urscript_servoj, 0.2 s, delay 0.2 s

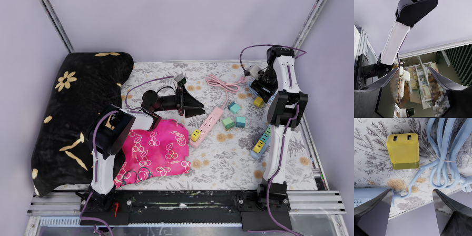R joints -9 147 142 -84 0 -58, 468 -403 73, 4 1 -100, 76 -64 2, 58. L joints -31 116 58 79 57 -105, 293 -64 246, -1 -98 18, -7 18 98, 43. Camera -178 19 964, 51 1 -86, 0 -100 -1
servoj([-0.1516, 2.5571, 2.4827, -1.4734, -0.0077, -1.0171]) # right
rq_move(86) # right
servoj([-0.5476, 2.0330, 1.0196, 1.3804, 0.9900, -1.8346]) # left
rq_move(128) # left

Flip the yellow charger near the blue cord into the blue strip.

servoj([-0.1398, 2.5581, 2.4796, -1.4844, -0.0503, -1.0333]) # right
rq_move(83) # right
rq_move(126) # left
